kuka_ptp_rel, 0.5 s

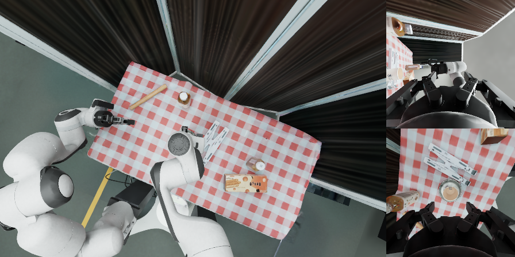R joints 5 16 29 -116 -10 130 69, 496 70 197, 0 0 -100, -97 -26 0, 85. L joints 36 37 4 -116 -80 56 16, 493 328 282, 23 -88 40, -9 39 91, 75. Camera 531 37 1143, 4 2 -100, 37 -93 0

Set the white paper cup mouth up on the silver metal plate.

END
